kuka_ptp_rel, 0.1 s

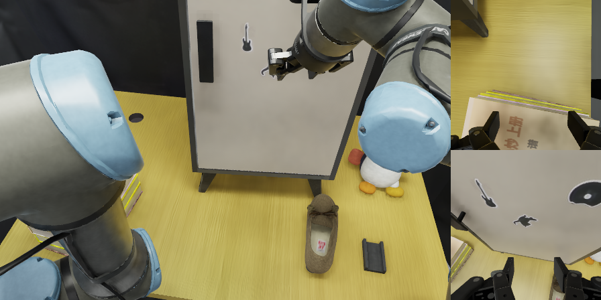R joints -21 -70 -110 -66 63 47, 399 -41 526, 58 17 -80, 26 -97 -2, 55. L joints -55 -78 -140 -57 79 123, 351 371 205, 3 -22 -98, -100 -4 -3, 87. Camera -198 7 926, 69 9 -72, 14 -99 1

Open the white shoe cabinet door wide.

R: PTP_REL {A1 1.93, A2 -3.02, A3 1.50, A4 1.47, A5 -1.77, A6 0.95}
L: PTP_REL {A1 -0.51, A2 -1.34, A3 -0.24, A4 1.25, A5 0.57, A6 1.41}
